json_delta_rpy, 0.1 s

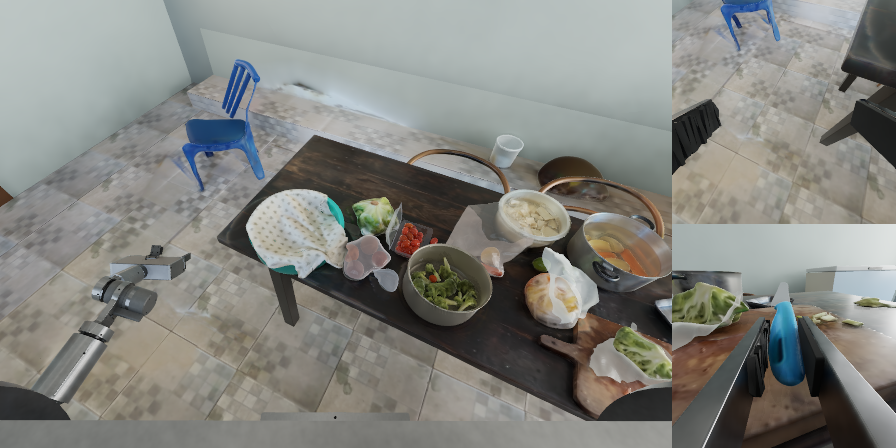R 141 -814 68, 73 -68 -4, -68 -73 -1, 20. L 636 527 56, 74 -1 -67, -3 -100 -2, 96. Base. Camera 65 -1 920, 63 0 -77, 0 -100 0

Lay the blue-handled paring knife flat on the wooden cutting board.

{"right": {"position": {"x": 0.4, "y": 0.0, "z": -0.1}, "rotation": {"roll": -6.4, "pitch": 5.4, "yaw": -0.3}, "grip": 0.15}}
